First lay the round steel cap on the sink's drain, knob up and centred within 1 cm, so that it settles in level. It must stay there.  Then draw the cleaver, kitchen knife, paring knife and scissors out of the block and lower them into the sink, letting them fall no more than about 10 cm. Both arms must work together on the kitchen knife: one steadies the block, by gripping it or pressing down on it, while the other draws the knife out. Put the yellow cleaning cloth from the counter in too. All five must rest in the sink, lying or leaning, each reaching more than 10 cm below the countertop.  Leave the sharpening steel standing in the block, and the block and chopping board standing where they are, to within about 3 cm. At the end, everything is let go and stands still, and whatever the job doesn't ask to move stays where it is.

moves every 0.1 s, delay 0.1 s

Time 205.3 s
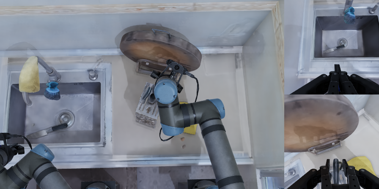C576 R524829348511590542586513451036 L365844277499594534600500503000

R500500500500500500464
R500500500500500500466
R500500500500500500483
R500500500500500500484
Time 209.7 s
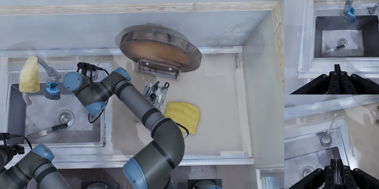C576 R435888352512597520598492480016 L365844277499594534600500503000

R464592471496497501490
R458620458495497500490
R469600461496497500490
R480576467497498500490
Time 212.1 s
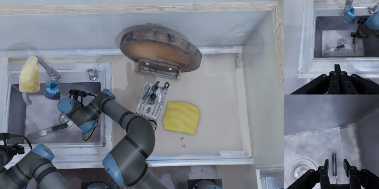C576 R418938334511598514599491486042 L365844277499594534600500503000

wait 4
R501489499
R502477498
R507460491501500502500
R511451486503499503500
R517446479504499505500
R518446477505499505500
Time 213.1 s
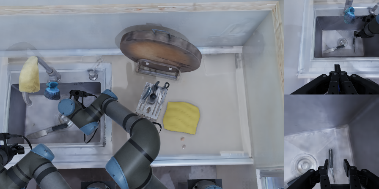C576 R421925331509598516599493486042 L365844277499594534600500503000

R521446474505500505500
R520446474505499504500
R521446474505499504500
R520447475505499505500
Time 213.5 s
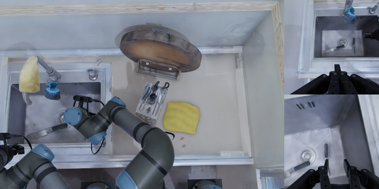C576 R429904320503597522599500487042 L365844277499594534600500503000

R521447475505499505500
R521447475505500505500
R521447474505499505500
R521447474505499505500
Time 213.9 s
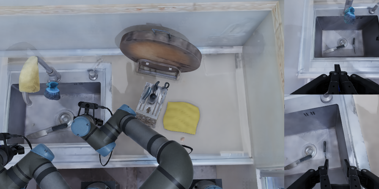C576 R436888313498596527599506488042 L365844277499594534600500503000

R520450475505499504500
R519453476505500504500
R512471485503500502500
R505486493
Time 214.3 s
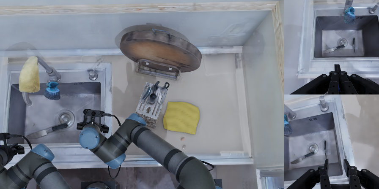C576 R442871304493594533599512489042 L365844277499594534600500503000

R500499500
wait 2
R507491505502501500500
R524466519509504499500
R551430535517508498500
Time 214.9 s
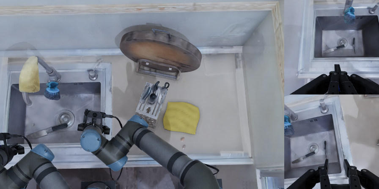C576 R444868304493593535599512488042 L365844277499594534600500503000

R578399543525513496500
R598382540528516495500
R568421523519512497500
R572423514518512497500
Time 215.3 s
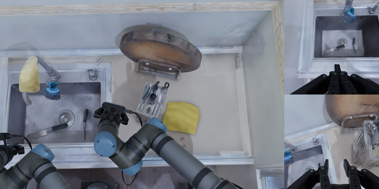C576 R475829319506577563596513475042 L365844277499594534600500503000

R576426506518513496500
R594411502522516495500
R563442497514511496500
R530474497506505498500
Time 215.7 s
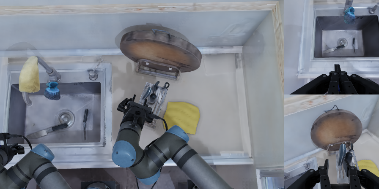C576 R498807321518563575592515465042 L365844277499594534600500503000

R508494499
hold
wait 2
R502509512
R507527534
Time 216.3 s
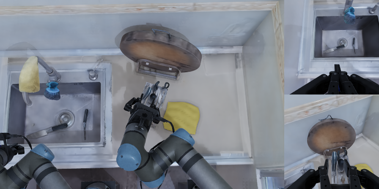C576 R502803321521561577592515463042 L365844277499594534600500503000

R511535544
R508525529
R503509509
hold
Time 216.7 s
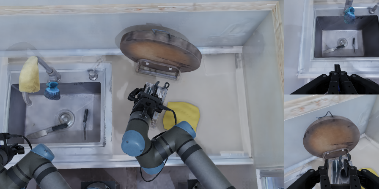C576 R505812332521561577592515463042 L365844277499594534600500503000

hold
hold
hold
R500501500500501500460
R500500500500501500460
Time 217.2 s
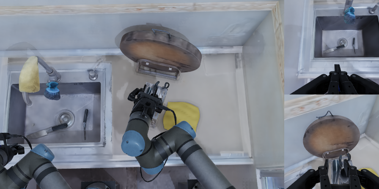C576 R505812332521561577592515463041 L365844277499594534600500503000

R500500500500500500460
R499499500500500500477
R499499500501500501481
R500499500501501501481
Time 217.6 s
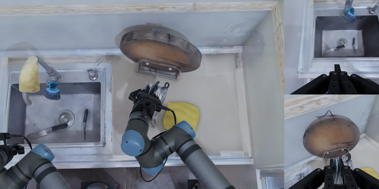C576 R505812332521561576591515462018 L365844277499594534600500503000

R500499501500500500481
hold
hold
hold
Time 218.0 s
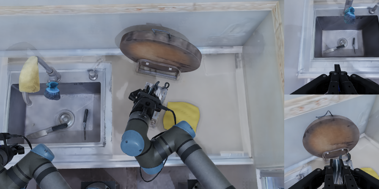C576 R505812332522561576591515462018 L365844277499594534600500503000

hold
R499498496
R497495493
R497485492501501501490
R498475495
R500461499
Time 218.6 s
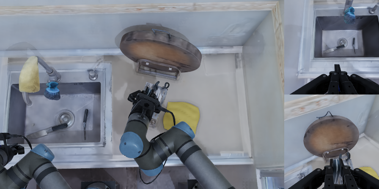C576 R504810330522561576591515462018 L365844277499594534600500503000

R500453501
R501446502
R501446501
R501445501
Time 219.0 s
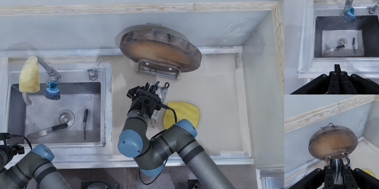C576 R504794331522561577591516461018 L365844277499594534600500503000

R501445501
R501445501
R502445501
R501445501
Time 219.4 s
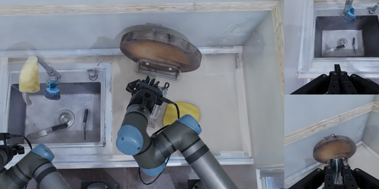C576 R504774331522560577591516461018 L365844277499594534600500503000

R501446501
R500447501
R501447501
R500460502501506498490
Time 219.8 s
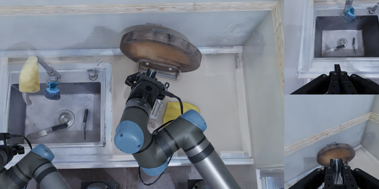C576 R505754332522560577591516461018 L365844277499594534600500503000

R500474501503513497490
R499490500503511497490
R500495499502505499490
hold
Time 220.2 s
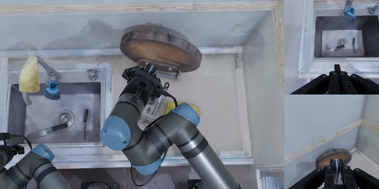C576 R505746332532557575586515452018 L365844277499594534600500503000

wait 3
R496505502499500501490
R484519509499501504490
R466541518498502508490
R447566526496504512490
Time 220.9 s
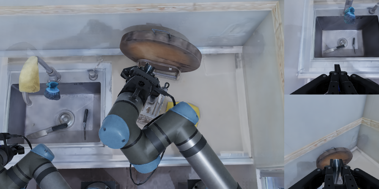C576 R502749334530559575586518451018 L365844277499594534600500503000

R434587528494505515490
R425606526493508517490
R421621520492509518490
R420633512491511519490
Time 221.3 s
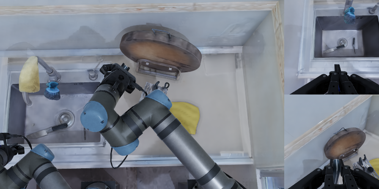C576 R478780343524569568577529444018 L365844277499594534600500503000

R449588505494507512490
R453592499493509511490
R453601492492511512490
R458592492493509511490
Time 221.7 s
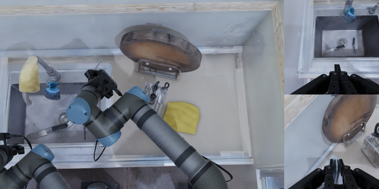C576 R458817344518578559564536433018 L365844277499594534600500503000

R465588486493509509490
R468590482493510509490
R461616472490514511490
R472597473492512509490
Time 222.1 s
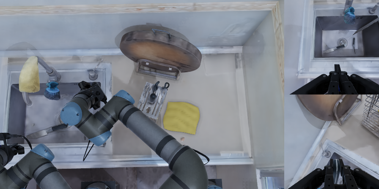C576 R443852339514586549549537421018 L365844277499594534600500503000

R481574477493509506490
R489547484496506503490
R495522492498503501490
R499507498
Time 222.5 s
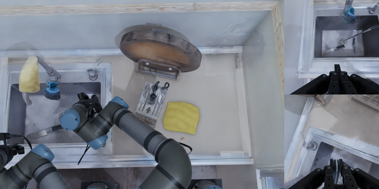C576 R437876331513590541538534414018 L365844277499594534600500503000

hold
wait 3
R496507501500501502490
R486520503499506507490
R474540506499513513490
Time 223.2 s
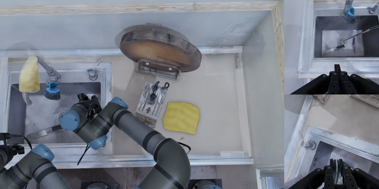C576 R436878331512591541536534413018 L365844277499594534600500503000

R463558508498519519490
R457571508497522522490
R455577505495524524490
R458576503494523523490
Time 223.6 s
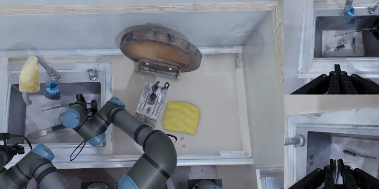C576 R423899333499593537507537407018 L365844277499594534600500503000

R465569500494521521490
R474556499494517516490
R484537498496511511490
R493516499498505505490
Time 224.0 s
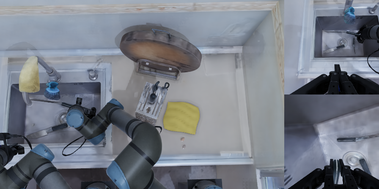C576 R410924333484594531474526407019 L365844277499594534600500503000

R498504500
R501501500
hold
hold
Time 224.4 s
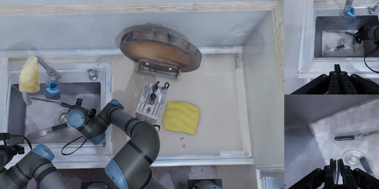C576 R410925333483594531473526407018 L365844277499594534600500503000

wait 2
R500500500500500500515
R500500500500500500515
R500500500500500500515
R500500500500500500507
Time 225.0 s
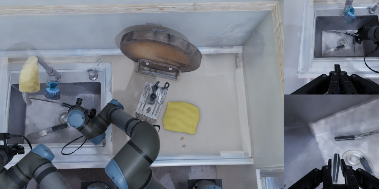C576 R410925333483594531473526407030 L365844277499594534600500503000

hold
hold
hold
hold
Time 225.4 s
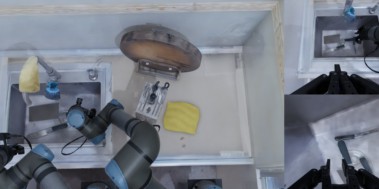C576 R410925333483594531473526407033 L365844277499594534600500503000

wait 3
R501489500
R502477500500499499500
R511460504500494497500
R518450509500489496500
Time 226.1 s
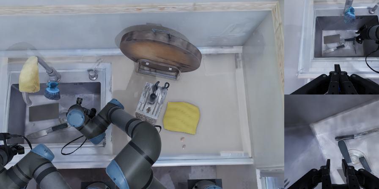C576 R411921333484594531474526407033 L365844277499594534600500503000

R528446513500483494500
R530446513500481494500
R533447514500480493500
R533447514500481493500
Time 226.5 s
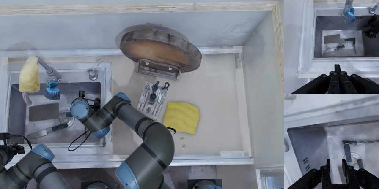C576 R420903337485595527495527404033 L365844277499594534600500503000

R533447514500481493500
R533447514500480493500
R534447514499480493500
R534447514500480493500
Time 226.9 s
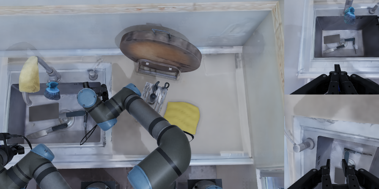C576 R433885342488597523521525405033 L365844277499594534600500503000

R533446515500480493500
R532446515500480493500
R533446515500480493500
R533446514500481493500
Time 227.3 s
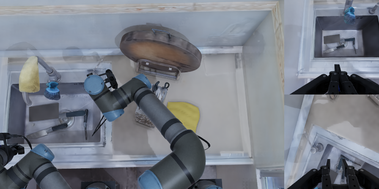C576 R445868347492598520546521414033 L365844277499594534600500503000

R532449513500481494500
R530451513500483494500
R518469508501489496500
R507484504501495498500
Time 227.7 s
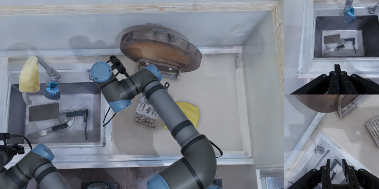C576 R456851352496598518565516426033 L365844277499594534600500503000

R499497500
R499497500
R499497500
R499498500
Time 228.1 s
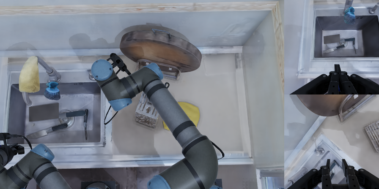C576 R457849353496598518567516428033 L365844277499594534600500503000

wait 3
R512490499501499499500
R543469497502496494500
R585444490502492488500
R614428479501489483500
R621428467500488482500
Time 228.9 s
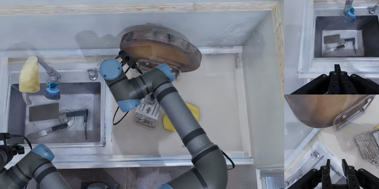C576 R475836351504598520573511433033 L365844277499594534600500503000

R606440461499489484500
R573461469498492489500
R534483484498496495500
R509497496
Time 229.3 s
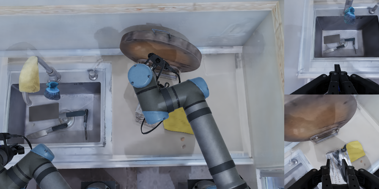C576 R509816339518596521582497442033 L365844277499594534600500503000

R501502499
R501502499
R501502500
hold
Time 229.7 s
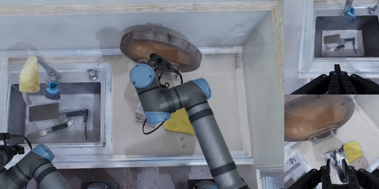C576 R510816339519596520582496443033 L365844277499594534600500503000

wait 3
R503515504
R508543511
R510555512
R507538508
